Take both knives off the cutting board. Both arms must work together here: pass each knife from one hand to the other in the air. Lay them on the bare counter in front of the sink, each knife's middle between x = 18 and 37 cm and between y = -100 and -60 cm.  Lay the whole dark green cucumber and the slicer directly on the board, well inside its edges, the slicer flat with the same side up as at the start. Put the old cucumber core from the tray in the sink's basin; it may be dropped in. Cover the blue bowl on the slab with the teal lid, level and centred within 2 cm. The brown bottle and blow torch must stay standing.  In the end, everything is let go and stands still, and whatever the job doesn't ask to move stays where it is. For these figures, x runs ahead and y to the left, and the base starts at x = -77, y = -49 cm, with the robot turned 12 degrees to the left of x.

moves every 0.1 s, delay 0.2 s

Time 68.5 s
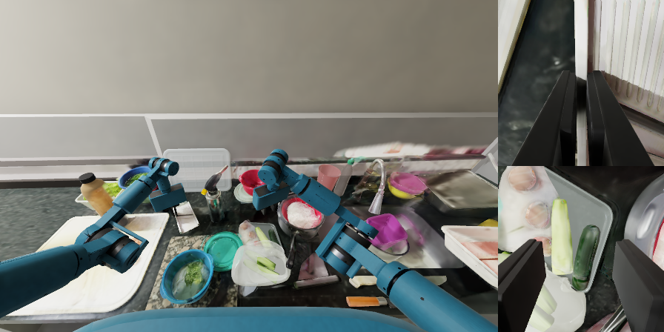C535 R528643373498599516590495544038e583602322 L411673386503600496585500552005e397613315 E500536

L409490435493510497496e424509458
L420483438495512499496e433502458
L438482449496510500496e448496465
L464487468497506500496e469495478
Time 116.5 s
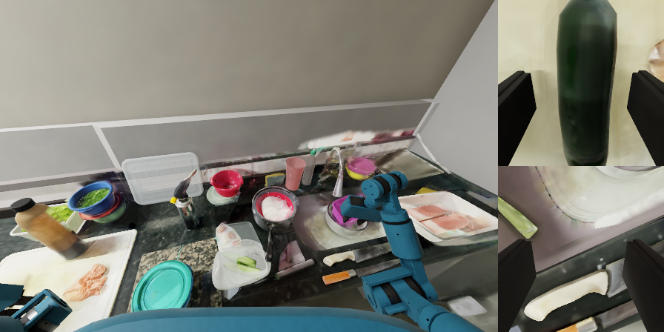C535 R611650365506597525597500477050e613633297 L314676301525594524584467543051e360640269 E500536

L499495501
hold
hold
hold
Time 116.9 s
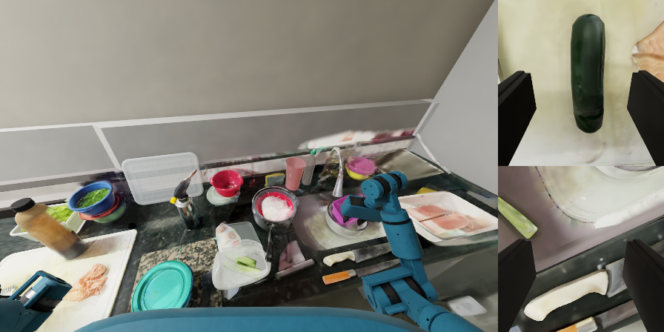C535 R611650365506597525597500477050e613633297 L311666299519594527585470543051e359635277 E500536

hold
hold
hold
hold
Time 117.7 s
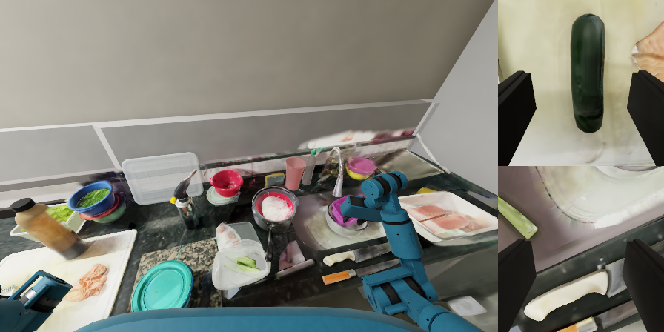C535 R611650365506597525597500477050e613633297 L311666299519594527585470543051e359635277 E500536

hold
hold
hold
hold
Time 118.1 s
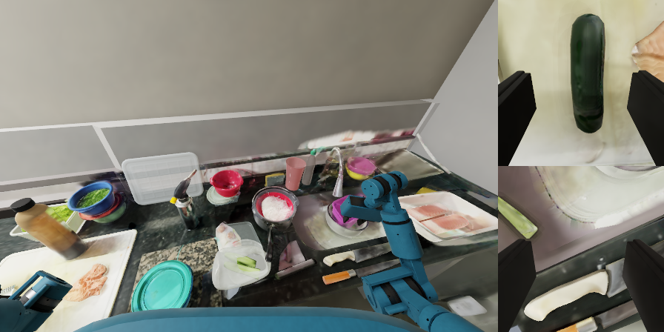C535 R611650365506597525597500477050e613633297 L311666299519594527585470543051e359636277 E500536

done
